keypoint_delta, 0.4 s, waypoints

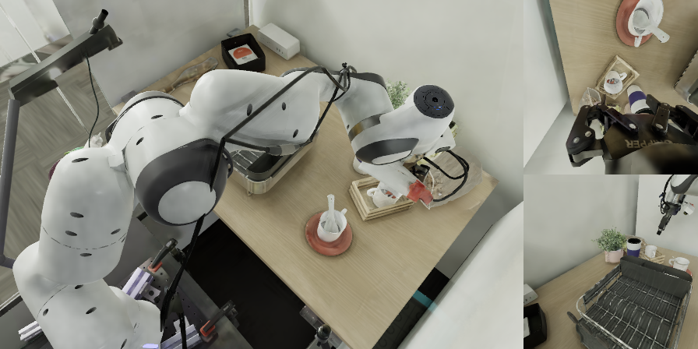R 336 757 476, 14 97 19, -79 -1 61, 89. Camera 1168, 0 85 53, 100 0 0

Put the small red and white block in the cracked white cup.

R502501501496500503503501497
